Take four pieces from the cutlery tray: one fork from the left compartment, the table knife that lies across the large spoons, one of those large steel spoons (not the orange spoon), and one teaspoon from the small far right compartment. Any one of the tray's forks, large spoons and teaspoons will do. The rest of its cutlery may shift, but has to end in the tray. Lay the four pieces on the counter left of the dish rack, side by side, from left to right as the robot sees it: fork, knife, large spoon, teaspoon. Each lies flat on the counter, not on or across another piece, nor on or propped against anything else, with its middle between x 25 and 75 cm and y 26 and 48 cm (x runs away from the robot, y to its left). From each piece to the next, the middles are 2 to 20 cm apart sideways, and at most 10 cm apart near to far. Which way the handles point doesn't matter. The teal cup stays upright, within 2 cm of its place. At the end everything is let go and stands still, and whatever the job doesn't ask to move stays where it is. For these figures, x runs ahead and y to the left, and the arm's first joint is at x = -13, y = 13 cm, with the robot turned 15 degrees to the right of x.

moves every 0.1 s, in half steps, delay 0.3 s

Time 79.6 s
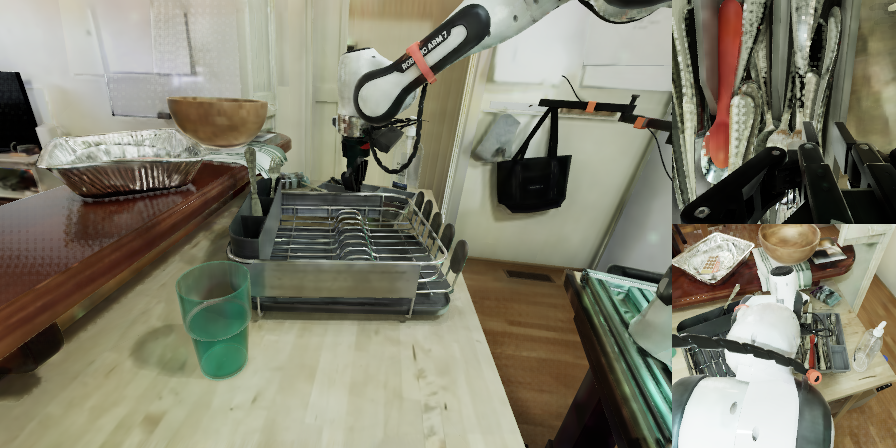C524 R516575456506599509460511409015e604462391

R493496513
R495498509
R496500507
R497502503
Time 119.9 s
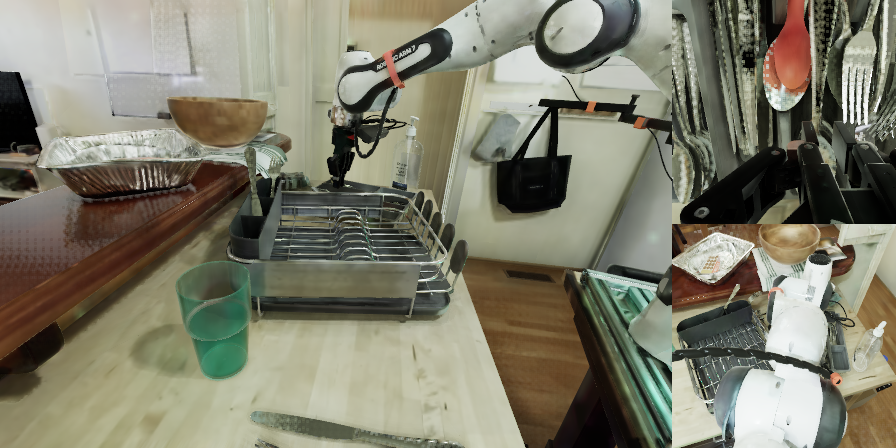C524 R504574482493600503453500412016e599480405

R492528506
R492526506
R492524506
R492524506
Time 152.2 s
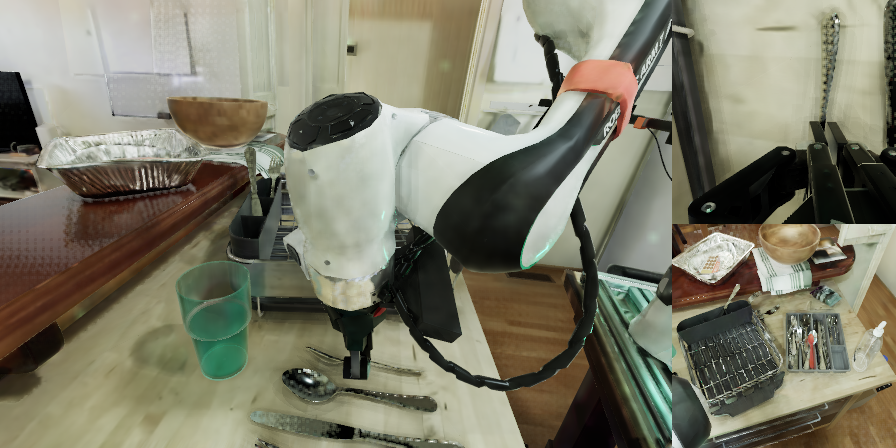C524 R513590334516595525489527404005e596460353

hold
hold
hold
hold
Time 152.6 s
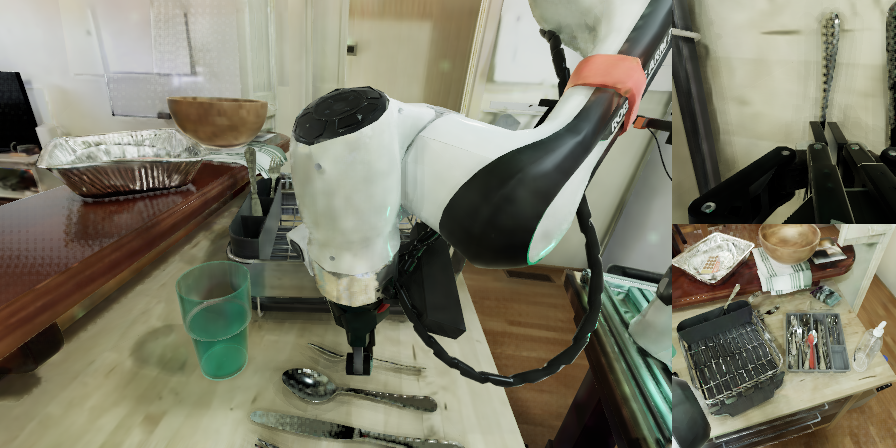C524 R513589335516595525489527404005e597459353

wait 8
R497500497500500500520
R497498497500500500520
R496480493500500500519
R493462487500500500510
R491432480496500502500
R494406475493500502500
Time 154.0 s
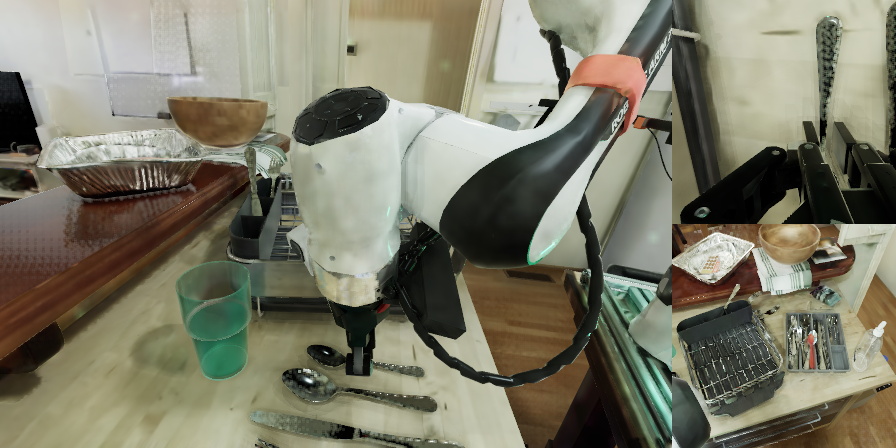C524 R513589335516595525489527404019e597459353

R500376467485500505540
R509354464479500508540
R513342466475500509540
R522340471473498511540
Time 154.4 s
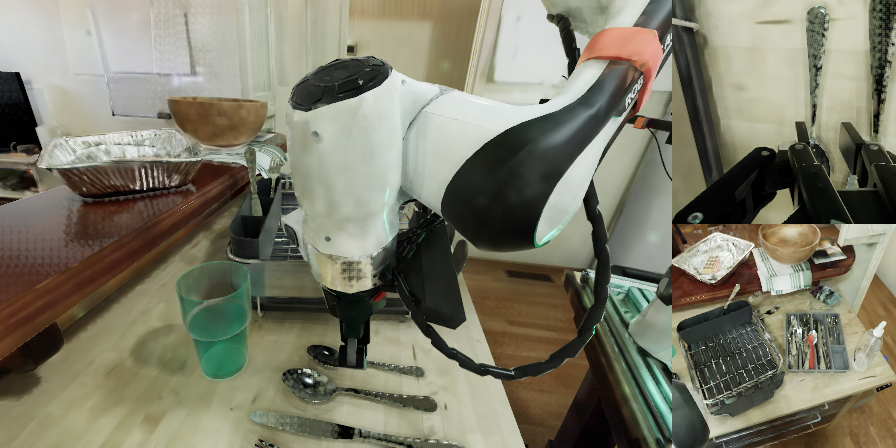C524 R510582332513596523487525404027e599457353

R529352475475498509539
R533368476478498509531
R535398483483498506523
R534424488486496503514
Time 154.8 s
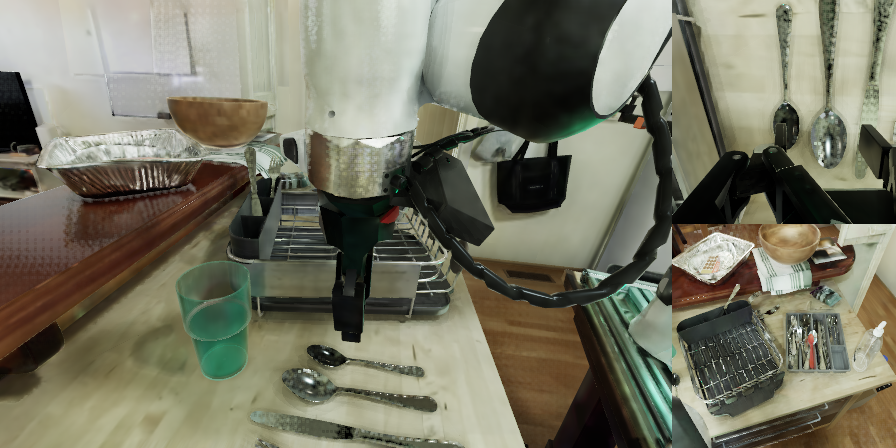C524 R507560325505599510484511402058e609449354

R530456495490496499506
R527480501496496496500
R524494504497496494500
R523498502497496494500
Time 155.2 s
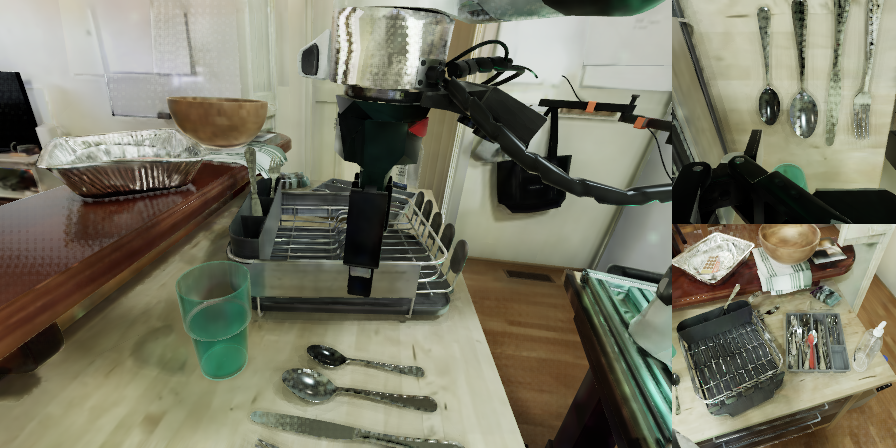C524 R508545322499600502483501401085e619443354

R521498501497496494500
R518496501497496494500
R517494502
R514492502
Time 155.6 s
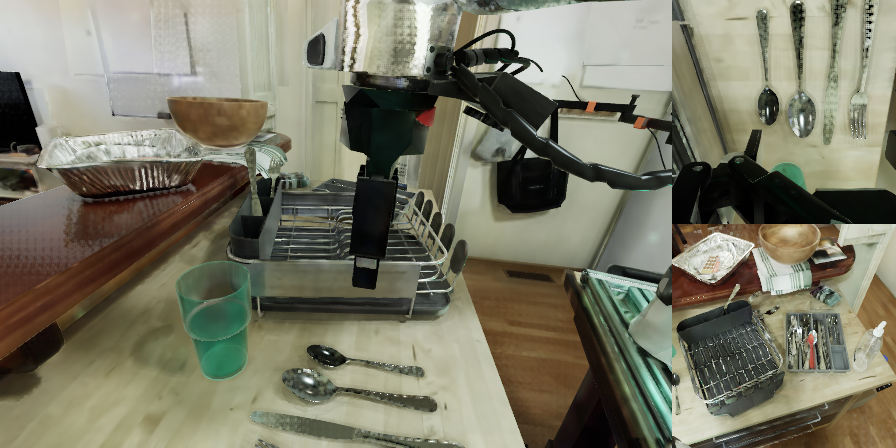C524 R509544322499600501484500401085e621443354

R510494501
R506496500
hold
hold
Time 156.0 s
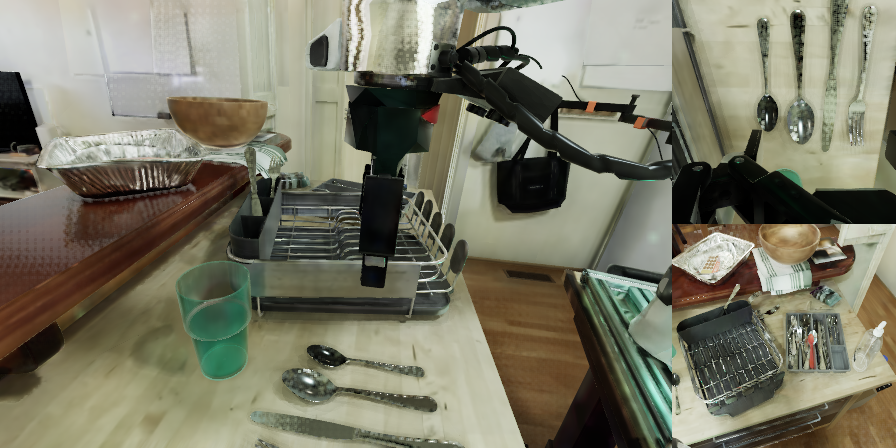C524 R511543322501600500485500401085e621442354

hold
hold
hold
hold
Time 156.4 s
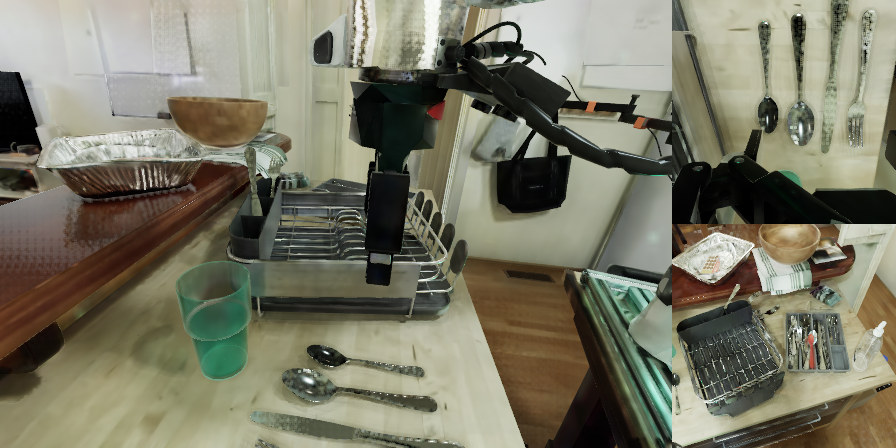C524 R511543322501600500485500401085e622442354

hold
hold
hold
hold
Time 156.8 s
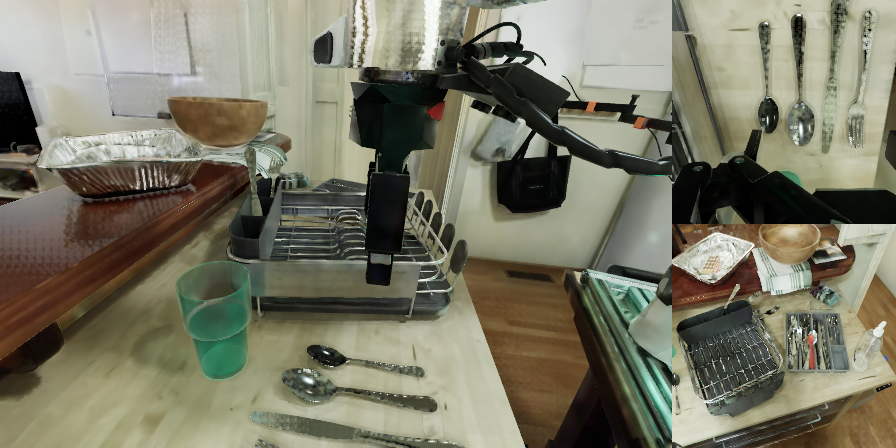C524 R511543322501600500485500401085e622442354

hold
hold
hold
hold
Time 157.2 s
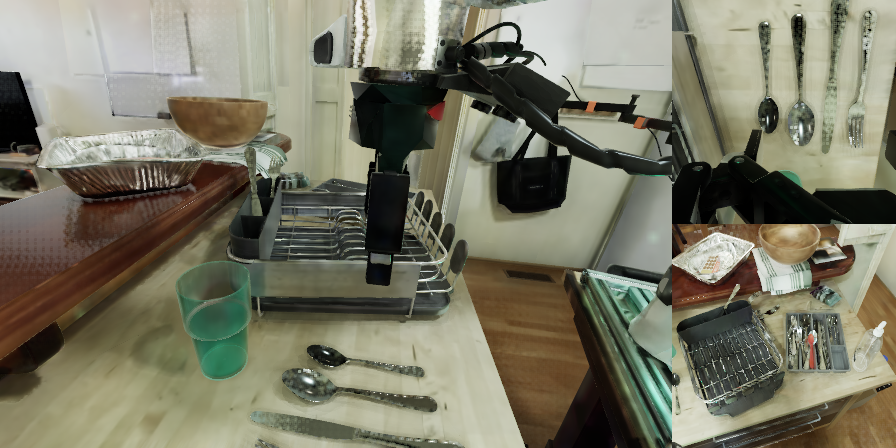C524 R511543322501600500485500401085e622442354

hold
hold
hold
hold
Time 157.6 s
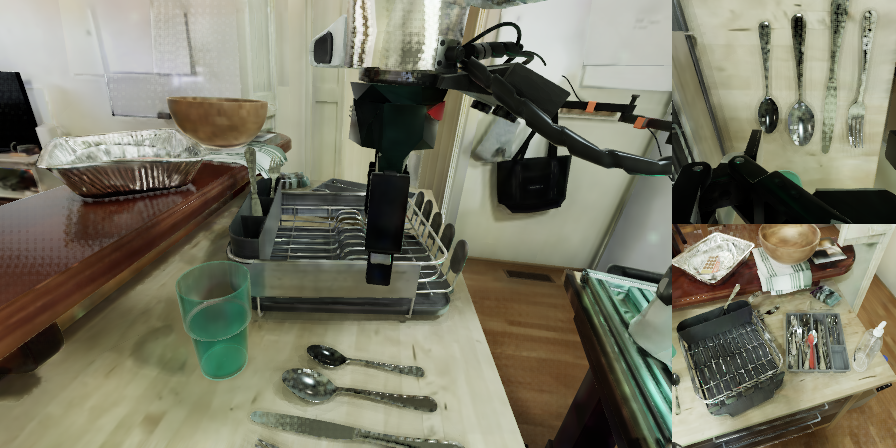C524 R511543322501600500485500401085e622442354

done
